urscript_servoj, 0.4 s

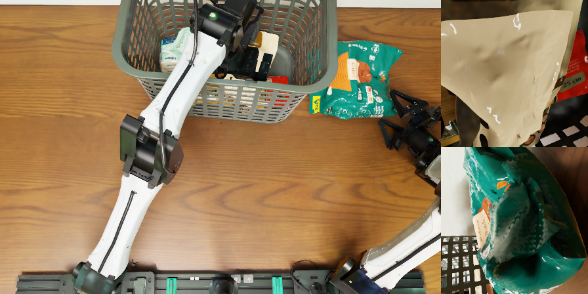R joints -42 124 52 37 -66 57, 412 -414 60, 85 45 -25, -22 -12 -97, 107. L joints -29 151 156 -79 13 -12, 474 -44 126, 15 -30 -94, -33 -91 24, 107. Camera 19 32 902, 33 -3 -94, -1 -100 3
servoj([-0.7324, 2.1713, 0.9030, 0.6417, -1.1448, 0.9992]) # right
rq_move(3) # right
servoj([-0.5076, 2.6325, 2.7186, -1.3843, 0.2221, -0.2048]) # left
rq_move(1) # left

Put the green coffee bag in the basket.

servoj([-0.6788, 2.1987, 0.9290, 0.6930, -1.0795, 1.0947]) # right
rq_move(1) # right
servoj([-0.3612, 2.3163, 2.6231, -1.3980, 0.2880, -0.1930]) # left
rq_move(0) # left
